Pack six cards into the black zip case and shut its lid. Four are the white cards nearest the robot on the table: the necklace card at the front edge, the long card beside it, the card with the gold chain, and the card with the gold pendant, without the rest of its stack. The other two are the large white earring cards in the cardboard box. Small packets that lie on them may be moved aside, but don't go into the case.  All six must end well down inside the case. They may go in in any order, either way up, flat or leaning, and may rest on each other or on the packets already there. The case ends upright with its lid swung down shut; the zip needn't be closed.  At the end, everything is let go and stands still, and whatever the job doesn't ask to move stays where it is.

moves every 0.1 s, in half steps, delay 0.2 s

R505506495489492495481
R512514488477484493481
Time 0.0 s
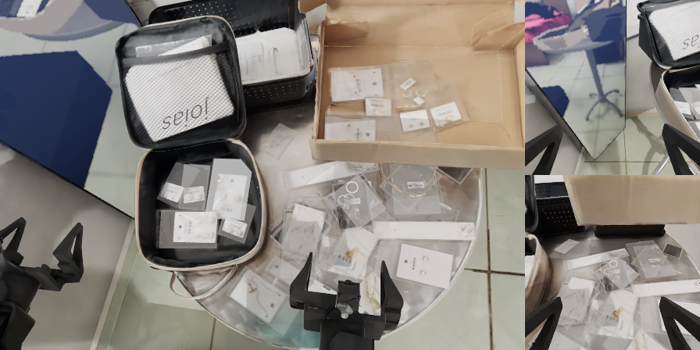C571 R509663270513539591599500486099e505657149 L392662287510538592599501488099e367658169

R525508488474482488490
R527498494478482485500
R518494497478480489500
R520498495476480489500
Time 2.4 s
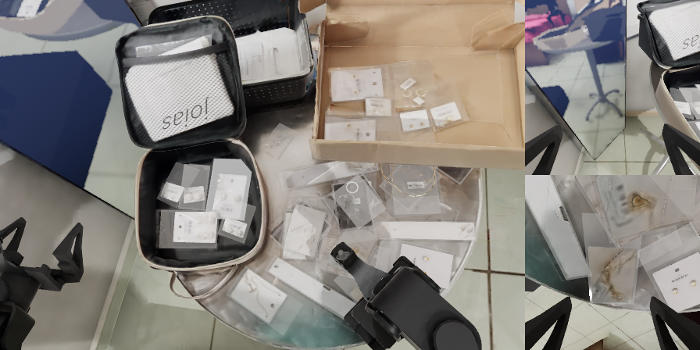C571 R524682254500600500572500570080e552625181 L392662287510538592599501488099e367658169

R510520497e525462517
R522512495497500494500
R519506503
R509504505
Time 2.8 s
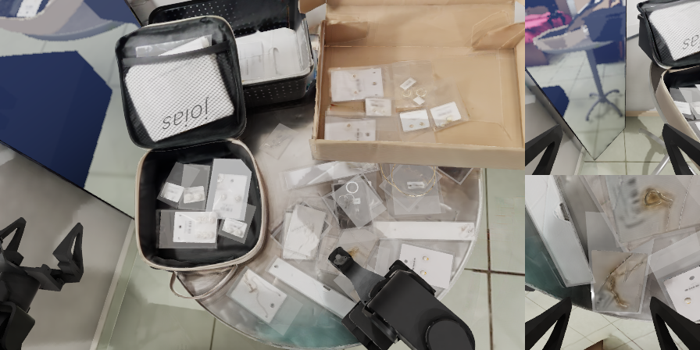C571 R524686252500600500572501570080e554622182 L392662287510538592599501488099e367658169

R509500505e507486509
R507500505e507486509
R513496504
R513494506
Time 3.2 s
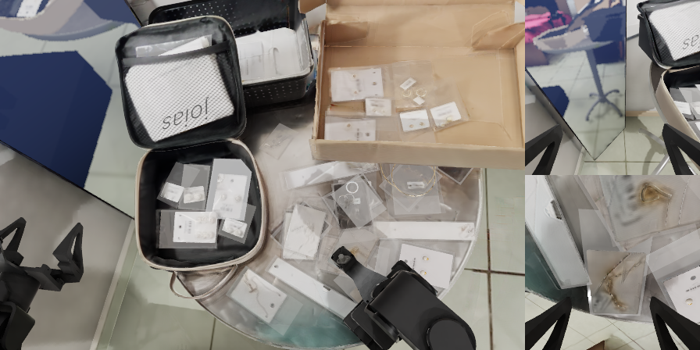C571 R524688252500600499572501570080e555621183 L392662287510538592599501488099e367658169

R513494506
R511494507
R507496505
R503498504
